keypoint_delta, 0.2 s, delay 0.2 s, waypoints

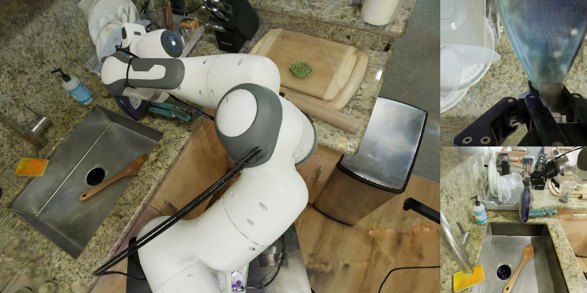R -465 574 645, -82 45 35, -40 -2 -92, 26. Camera 983, -13 87 47, 99 15 0

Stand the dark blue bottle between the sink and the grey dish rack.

R490513494488496475508498521
